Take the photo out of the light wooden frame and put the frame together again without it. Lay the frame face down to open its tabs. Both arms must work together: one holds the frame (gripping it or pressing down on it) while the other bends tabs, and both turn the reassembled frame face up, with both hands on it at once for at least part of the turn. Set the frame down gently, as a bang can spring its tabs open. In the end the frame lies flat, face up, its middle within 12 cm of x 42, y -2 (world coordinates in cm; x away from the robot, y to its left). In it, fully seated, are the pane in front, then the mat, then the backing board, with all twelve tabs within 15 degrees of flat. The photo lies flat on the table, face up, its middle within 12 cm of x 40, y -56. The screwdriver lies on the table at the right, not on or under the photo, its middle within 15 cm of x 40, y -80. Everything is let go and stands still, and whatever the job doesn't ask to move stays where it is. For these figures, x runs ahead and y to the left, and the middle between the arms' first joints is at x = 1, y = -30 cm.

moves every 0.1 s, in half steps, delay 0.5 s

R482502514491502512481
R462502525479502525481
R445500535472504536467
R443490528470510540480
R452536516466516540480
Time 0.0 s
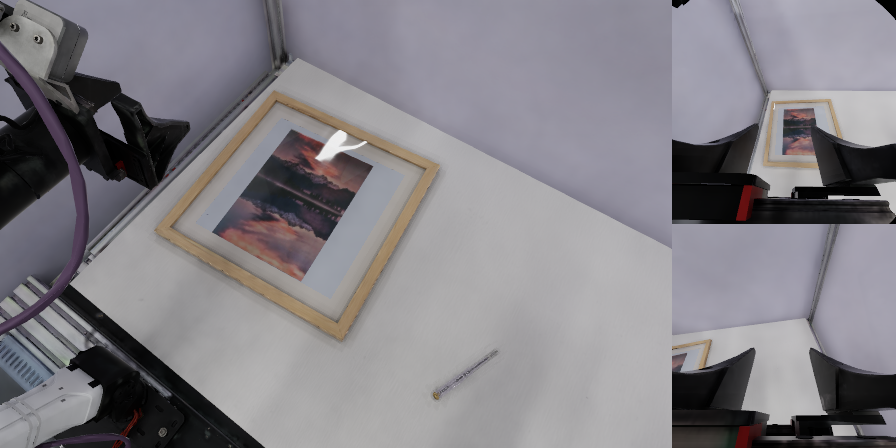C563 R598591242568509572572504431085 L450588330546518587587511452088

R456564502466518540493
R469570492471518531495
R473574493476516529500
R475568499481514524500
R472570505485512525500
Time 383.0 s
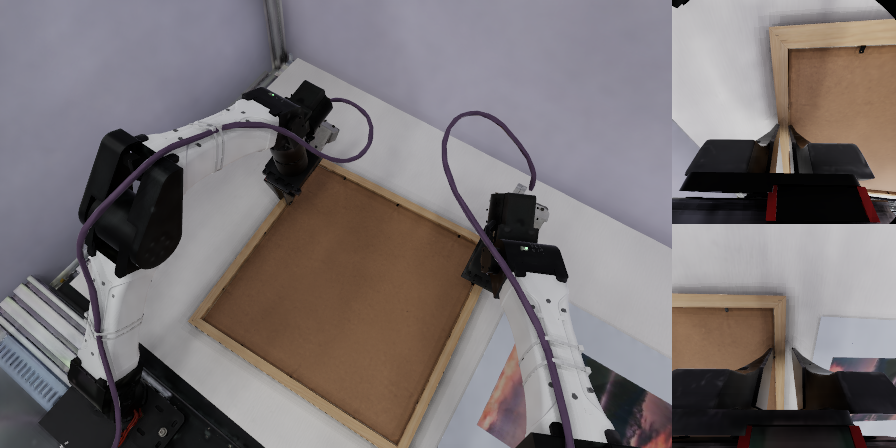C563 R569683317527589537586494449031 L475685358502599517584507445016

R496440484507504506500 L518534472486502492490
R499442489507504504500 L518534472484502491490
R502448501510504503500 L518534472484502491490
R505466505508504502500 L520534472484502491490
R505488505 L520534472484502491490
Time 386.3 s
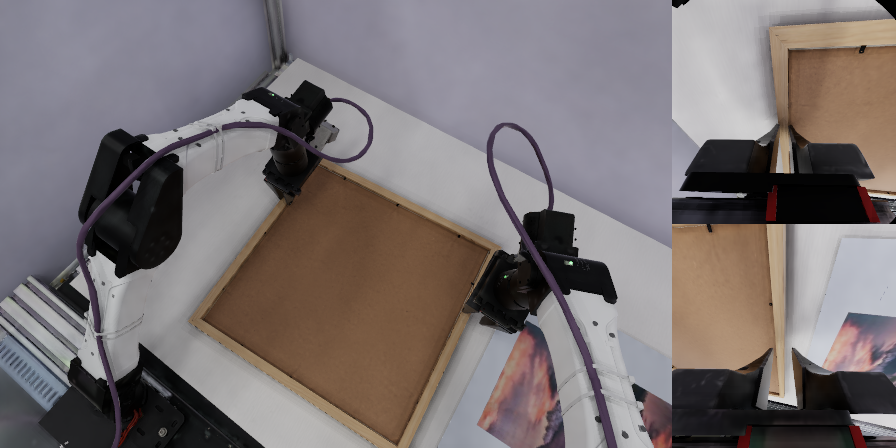C563 R560680299491597524583520448031 L475685358502599517584507445016

R483478485507494512500 L518534472484502491490
R485478486507494512500 L518534472484502491490
R485478486506494510500 L520534472484502491490
R486476490506494508500 L520534472486502492490
R488472492507494506500 L520534472486502492490
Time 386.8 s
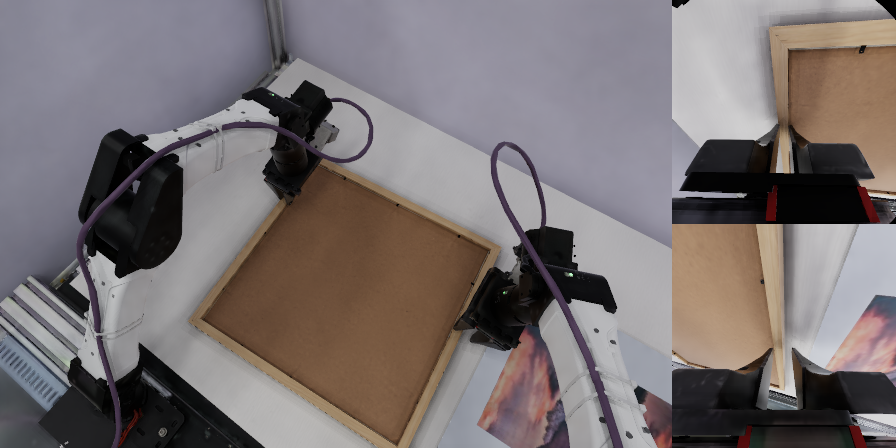C563 R558684294482597519581525448031 L475685358502599517584507446016

R489470495509494505500 L518534472484502491490
R491470494507494504500 L518534472484502491490
R491470494507494504500 L518534472484502491490
R491470494507494504500 L520534472484502491490
R491472494505494504500 L520534472486502492490
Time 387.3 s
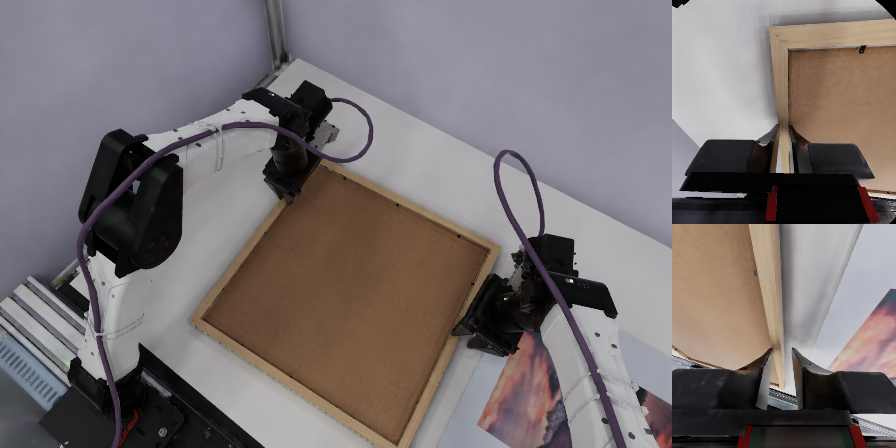C563 R557685292479596519581528448031 L475685358502599517584507446016

R495480496 L520534472484502491490
R497494497 L518534472484502491490
R497504495 L520534472486502492490
R500506494 L520534472486502492490
R499506496 L518534472484502491490
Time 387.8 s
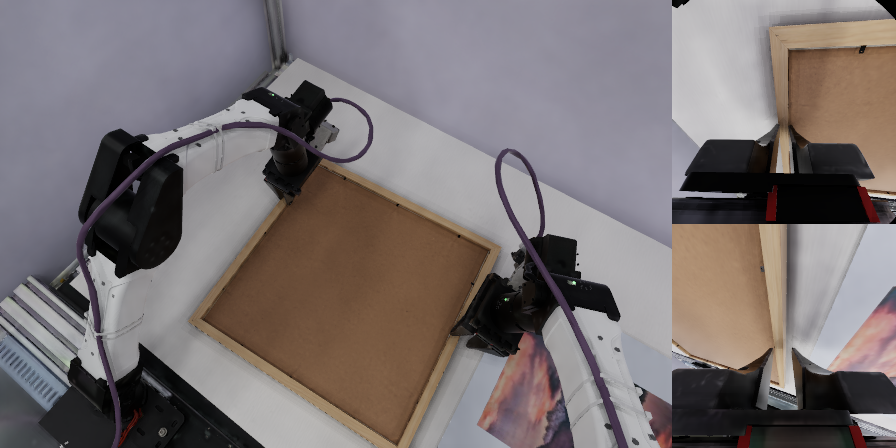C563 R556682292478595521581530450031 L475685358502599517584507446016

R499506496 L518534472484502491490
R501506498 L518534472484502491490
R500506500 L520534472486502492490
R502506501 L520534472484502491490
R501506502 L520534472484502491490
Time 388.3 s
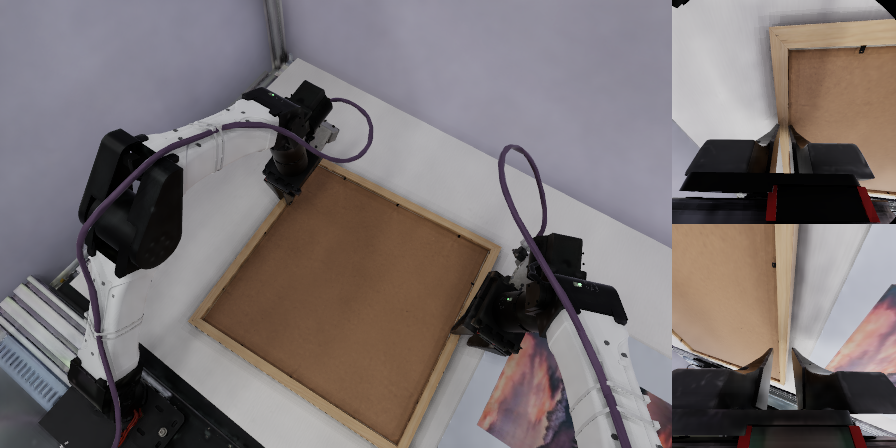C563 R556680292477595522582531452031 L475685358502599517584507446016

R501506502 L518534472486502492490
R501506502 L518534472486502492490
R501504502 L520534472484502491490
R501504502 L518534472484502491490
R501504502 L518534472484502491490
R501504502 L520534472484502491490
R502504501 L520534472484502491490
R500504500 L518534472484502491490
L518534472484502491490
L518534472484502491490
L518534472484502491490
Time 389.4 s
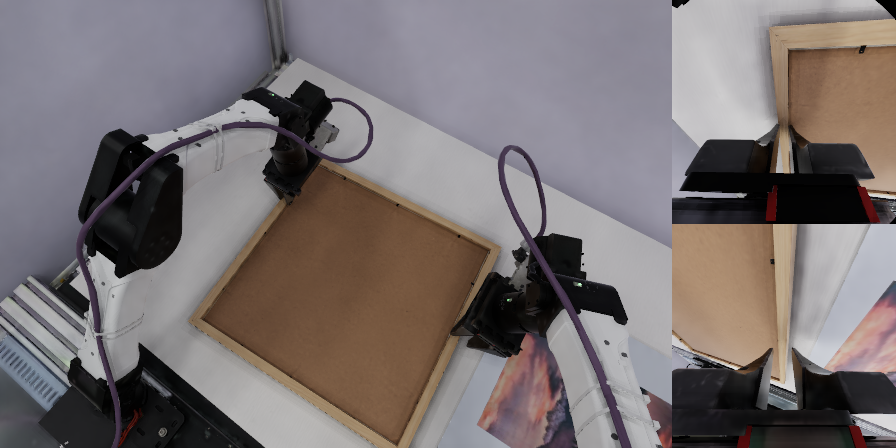C563 R555680292477595522582531451031 L475685358502599517584507446016

R501502502500502500485 L520534472484502491490
R501504502500502500485 L520534472484502491490
R501512502500502500489 L520534472484502491490
R501518502 L518534472484502491490
R501518502500502500500 L518534472484502491490
R501522502498502499500 L520534472484502491490
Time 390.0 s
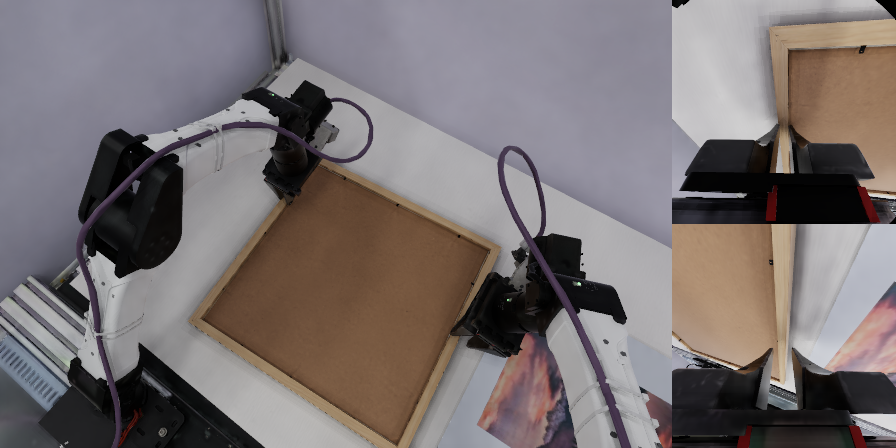C563 R556681292477595521582531451028 L475685358502599517584507446016

R501524502 L520534472484502491490
R502520501 L518534472484502491490
R501518502498500499500 L518534472484502491490
R501516504 L520534472484502491490
R503514505 L520534472484502491490
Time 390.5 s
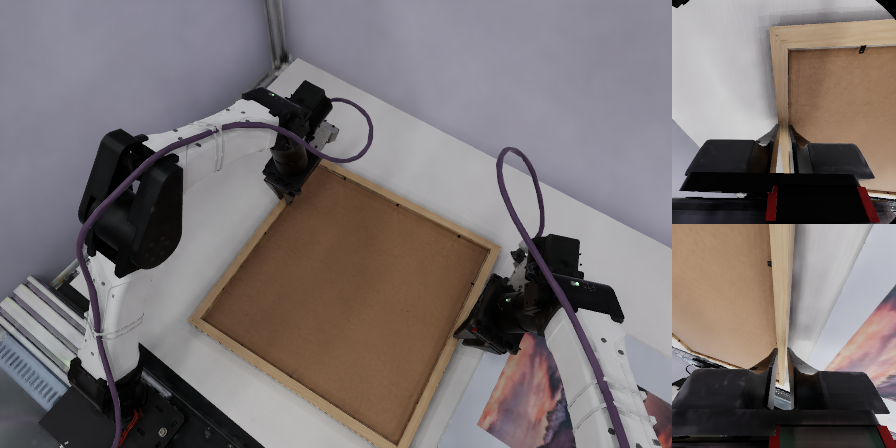C563 R556683292476595520582531451016 L475685358502599517584507446016

R503510505 L520534472484502491490
R502506507 L520534472486502492490
R502506507 L518534472484502491490
R502506507 L520534472484502491490
R502506507 L520534472484502491490
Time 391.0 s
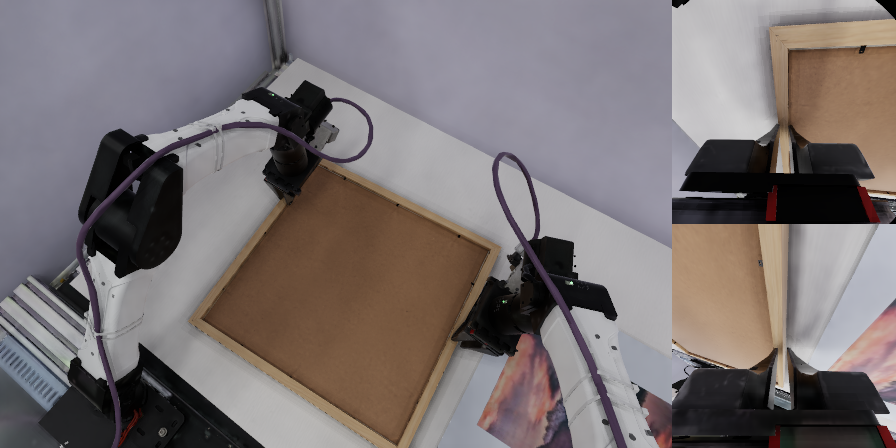C563 R555685291476595518581530450016 L475685358502599517584507446016

R502506507 L520534472484502491490
R503506505 L520534472484502491490
R503506505 L520534472484502491490
R503506505 L520534472484502491490
R503506505 L520534472484502491490
R503506505 L520534472484502491490
R501506502 L518534472484502491490
R502506501 L518534472484502491490
R502506501 L518534472484502491490
R500522494494500498500 L520534472484502491490
R495538486490500497500 L518534472484502491490
R476532498495498503500 L520534472484502491490
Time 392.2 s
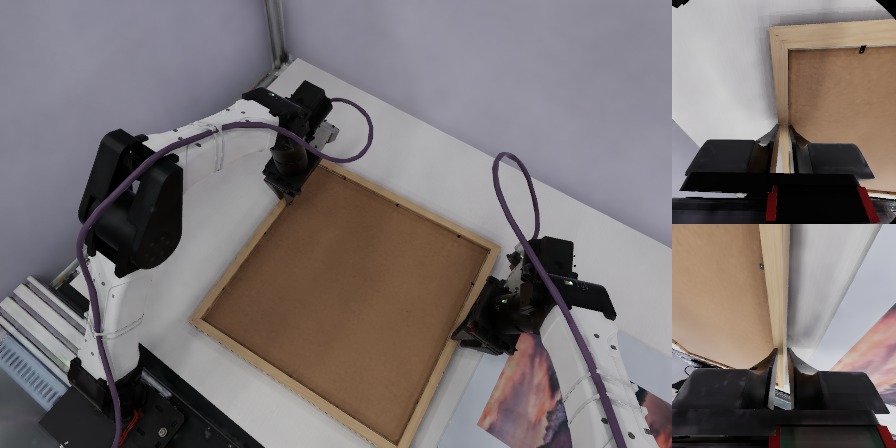C563 R555685292476595519581531451016 L475685358502599517584507446016

R458526511500496508500 L520534472484502491490
R449522519503496511500 L520534472484502491490
R437518526506496516500 L520534472484502491490
R430514529509494519500 L518534472484502491490
R423510533512492524500 L518534472484502491490
R425512531512492524500 L520534472484502491490
R428514528509492521500 L520534472484502491490
R453524512500496506500 L520534472484502491490
R475534501491498494500 L520534472484502491490
R482536497482500481500 L520534472484502491490
R489538495474500466500 L520534472484502491490
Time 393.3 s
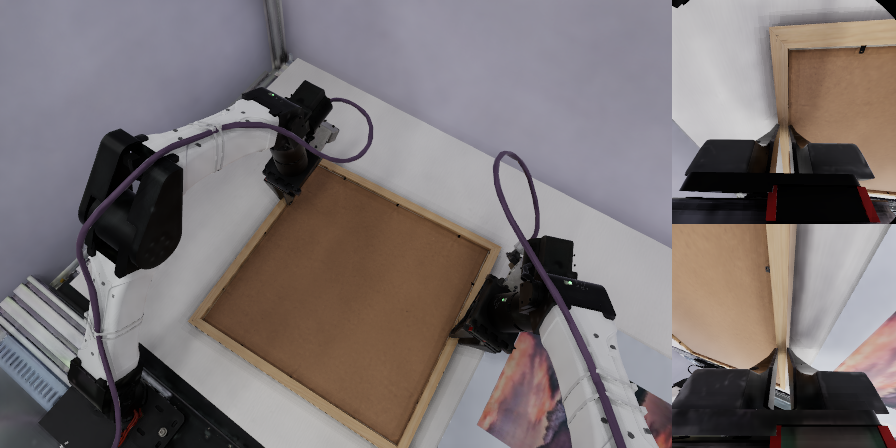C563 R554685293474594521580533451017 L475685358502599517584507446016

R497538489468500458500 L520534472484502491490
R505538483465500453500 L520534472484502491490
R510536480466502458500 L520534472484502491490
R514538479467502460500 L520534472484502491490
R514540479475504470500 L520534472484502491490
R512540478481504478500 L520534472484502491490
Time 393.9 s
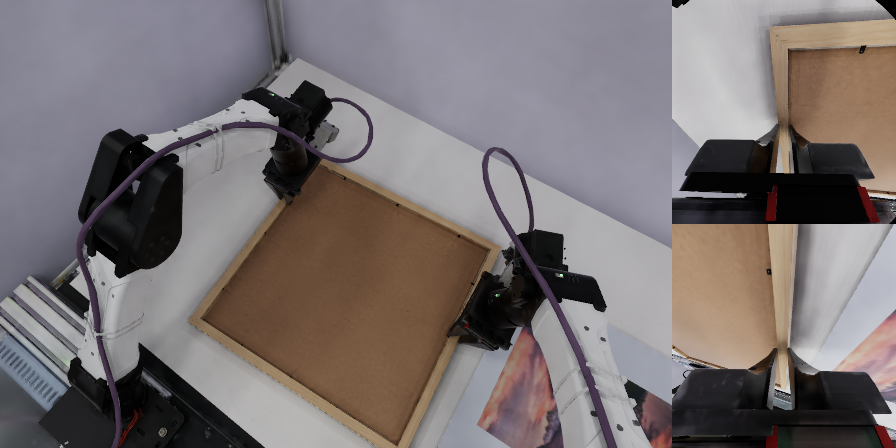C563 R555686294484598514584521450017 L475685358502599517584507446016

R506518487492504485515 L520534472484502491490
R499496496498504491515 L520534472484502491490
R494482492498504491511 L520534472484502491490
R483468493 L520534472484502491490
R475454491 L520534472484502491490
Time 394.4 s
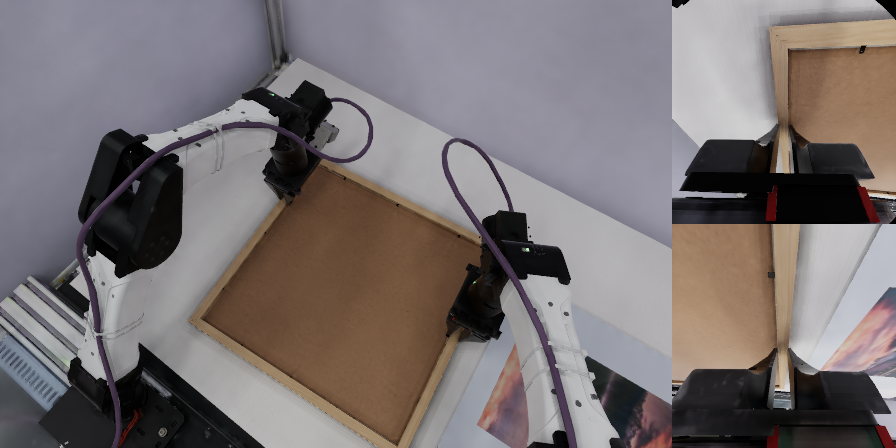C563 R555685294499600504586503450017 L475685358502599517584507446016

R470438488 L520534472484502491490
R470440488 L520534472484502491490
R477442485 L520534472484502491490
R486446482 L520534472484502491490
R493448479 L520534472484502491490
